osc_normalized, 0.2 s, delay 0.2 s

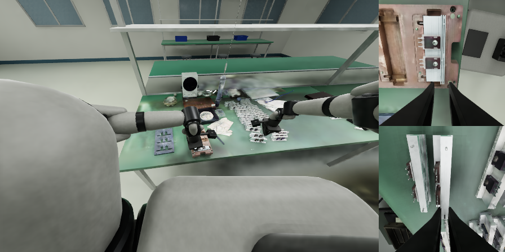R 500 -430 46, -2 -8 -100, 99 -15 0, 9. L 376 25 75, 3 -13 -99, -98 -18 -1, 19. Base. Camera 62 59 567, 70 0 -72, 0 -100 0

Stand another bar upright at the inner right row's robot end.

[0.009, -0.003, -0.020, -0.002, -0.016, 0.000, 1.00, 0.000, 0.000, 0.000, 0.000, 0.000, 0.000, 0.56, 0.000, 0.000, 0.000]
